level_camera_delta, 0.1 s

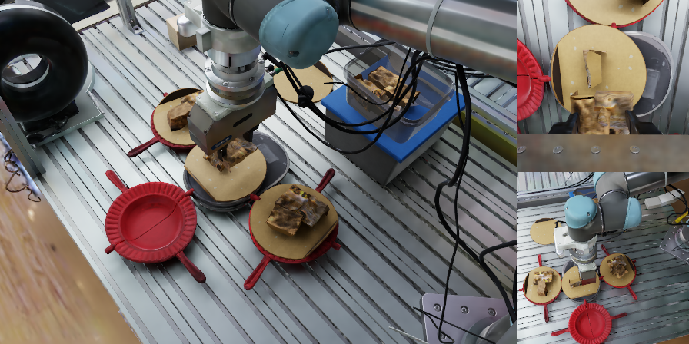R -27 612 497, 0 100 0, 77 0 64, 49. Camera 729, 2 81 59, 100 -2 0

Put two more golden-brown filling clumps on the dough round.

R495506495500500500459
